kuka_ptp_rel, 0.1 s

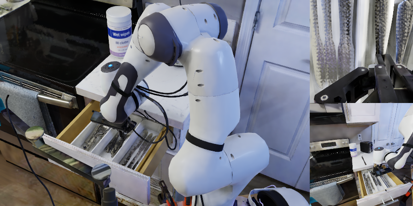R joints 14 22 12 -136 -21 158 77, 443 222 -120, 3 -7 -100, 52 85 -4, 8. Camera -460 228 840, 74 -11 -66, -14 -99 1

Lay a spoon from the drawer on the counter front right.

PTP_REL {A1 -3.11, A2 -1.57, A3 3.50, A4 0.76, A5 7.90, A6 -4.46, A7 -5.71}
GRIP(0.0)
